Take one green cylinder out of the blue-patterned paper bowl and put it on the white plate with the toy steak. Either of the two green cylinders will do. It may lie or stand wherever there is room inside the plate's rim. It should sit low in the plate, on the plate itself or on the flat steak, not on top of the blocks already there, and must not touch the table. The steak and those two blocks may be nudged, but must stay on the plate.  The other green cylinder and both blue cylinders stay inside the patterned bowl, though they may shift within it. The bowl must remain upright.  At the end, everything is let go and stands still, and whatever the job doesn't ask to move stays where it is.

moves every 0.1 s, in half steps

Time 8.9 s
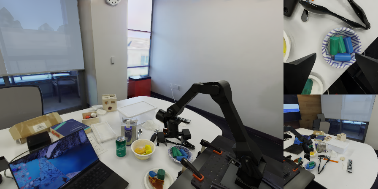C520 R555643419520596517598480498085

R511520495499506496500
hold
hold
hold
hold
R501510504498500501460
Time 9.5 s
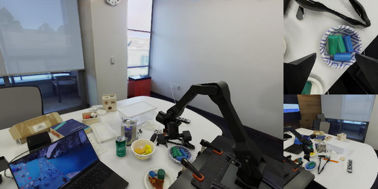C520 R556645419521596517598479496078

R502520508499498502460
R502524508499498502464
R502526508499498502486
R502526508499500502507
R502526508
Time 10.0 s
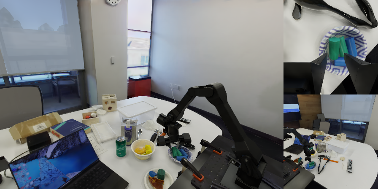C520 R556651421519597516598481497036

R502524508
R504526505
R504526505
R504528505
R503518503
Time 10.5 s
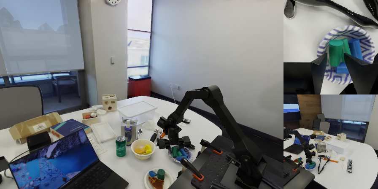C520 R557657423519597516598481497036

R501514504
R502516501
R502514501
R501506502
R502504499500500500483
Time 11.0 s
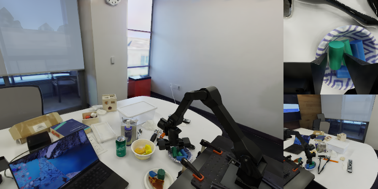C520 R558659423519597516598482497032

R501504498500500500483
R499502498499500502491
R501502498498500501492
R500500500500500500493
R500500500500500500493
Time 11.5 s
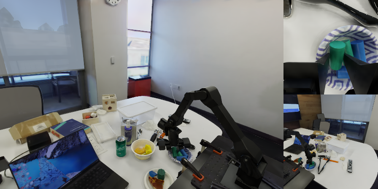C520 R558660423518597516598482497026

R499492498
R497480497
R494460493
R492444492
R492432492
